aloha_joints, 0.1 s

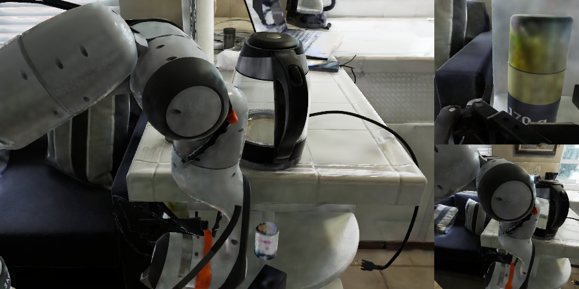R joints -43 64 8 -126 112 98 -13, 501 -32 72, 86 50 -7, 50 -86 0, 88. Camera -187 -509 753, 77 41 -49, 47 -88 0
[-0.754, 1.115, 0.143, -2.205, 1.950, 1.705, -0.222, 1.00]

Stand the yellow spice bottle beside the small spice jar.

[-0.746, 1.128, 0.144, -2.189, 1.960, 1.730, -0.212, 0.54]
